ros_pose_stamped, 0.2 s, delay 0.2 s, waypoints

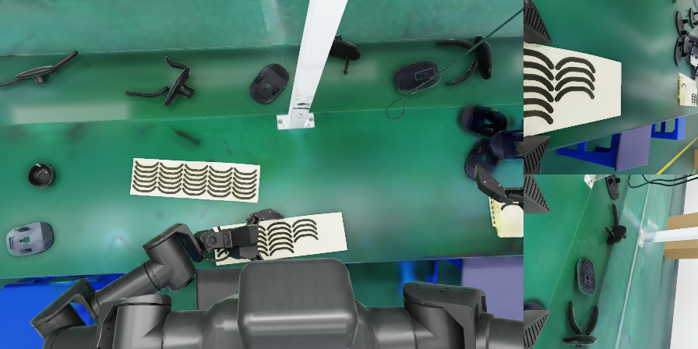R 338 -503 214, 77 35 -53, 41 -91 0, 107. L 167 -37 5, 6 -82 -57, -100 -7 0, 102. Camera 158 34 1113, 17 -1 -99, -4 -100 0
right_pose: {position: {x: 0.3383, y: -0.5030, z: 0.2142}, orientation: {x: -0.855, y: -0.182, z: -0.474, w: 0.101}}
right_gripper: {position: 0.1073}
left_pose: {position: {x: 0.1666, y: -0.0373, z: 0.0048}, orientation: {x: 0.648, y: -0.605, z: 0.339, w: 0.316}}
left_gripper: {position: 0.1025}

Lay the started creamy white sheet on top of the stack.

right_pose: {position: {x: 0.3392, y: -0.5024, z: 0.2148}, orientation: {x: -0.856, y: -0.178, z: -0.475, w: 0.101}}
right_gripper: {position: 0.1078}
left_pose: {position: {x: 0.1666, y: -0.0373, z: 0.0448}, orientation: {x: 0.645, y: -0.602, z: 0.344, w: 0.321}}
left_gripper: {position: 0.0983}
